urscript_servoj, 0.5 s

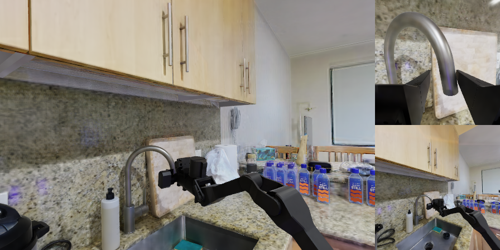R joints -10 134 108 35 1 0, 676 -126 253, 97 -19 15, -19 -98 -1, 41. Camera 41 410 445, 71 -71 0, -71 -71 -2
servoj([-0.1814, 2.3365, 1.8783, 0.6124, 0.0156, 0.0079])
rq_move(134)

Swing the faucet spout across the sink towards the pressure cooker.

servoj([-0.0788, 2.1175, 1.4866, 0.7715, 0.0104, 0.0090])
rq_move(138)
